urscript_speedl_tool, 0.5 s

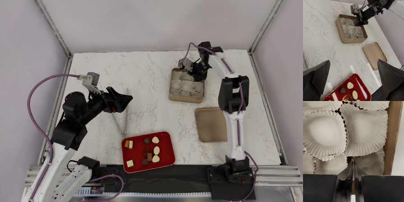R 222 934 664, -32 94 15, 23 -8 97, 2. L -141 666 403, 59 20 78, 74 -53 -42, 87. Camera 969, -3 87 49, 100 3 0

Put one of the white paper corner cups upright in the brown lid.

speedl(in_tool([0.049, -0.023, -0.181, -0.11, 0.03, 0.05]), a=5) # right
rq_move(251) # right
speedl(in_tool([0.000, 0.000, 0.000, 0.00, 0.00, 0.00]), a=5) # left
rq_move(0) # left
